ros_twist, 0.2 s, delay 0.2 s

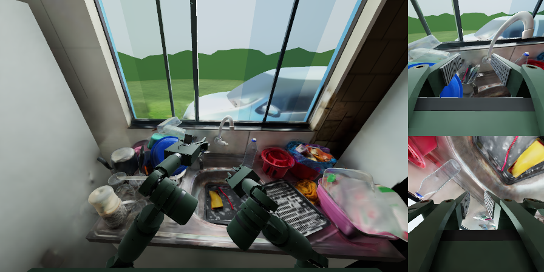R 546 -140 148, 79 -1 -61, -40 74 -53, 30. L 606 31 303, 93 -25 -27, -26 -97 0, 60. Base. Camera 104 0 631, 85 0 -53, 0 -100 0

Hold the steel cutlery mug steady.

right_twist: {linear: {x: 0.000, y: 0.000, z: 0.000}, angular: {x: 0.00, y: 0.00, z: 0.00}}
right_gripper: {position: 0.032}
left_twist: {linear: {x: 0.038, y: -0.053, z: -0.072}, angular: {x: -0.03, y: 0.04, z: 0.11}}
left_gripper: {position: 0.060}
cmd_vel: {linear: {x: 0.000, y: 0.000}, angular: {z: 0.00}}
